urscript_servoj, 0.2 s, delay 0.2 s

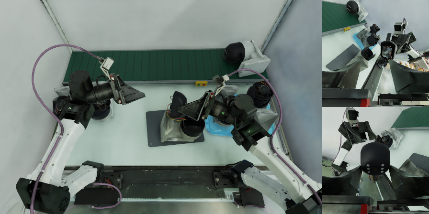R joints 28 48 40 7 -35 49, 195 -61 319, 45 90 0, 59 -30 -75, 73. L joints -11 59 57 -9 54 -35, 247 108 341, 42 -90 -10, -63 -37 69, 77. Camera -175 8 951, 51 2 -86, 1 -100 -2
servoj([0.4960, 0.8307, 0.7042, 0.1200, -0.6046, 0.8575]) # right
rq_move(39) # right
servoj([-0.1947, 1.0315, 0.9950, -0.1590, 0.9385, -0.6039]) # left
rq_move(28) # left

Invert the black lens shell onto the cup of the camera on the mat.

servoj([0.4158, 0.9528, 0.9180, -0.3259, -0.8027, 0.4053]) # right
rq_move(158) # right
servoj([-0.0901, 1.2156, 1.2580, -0.6214, 0.8979, -0.0650]) # left
rq_move(32) # left
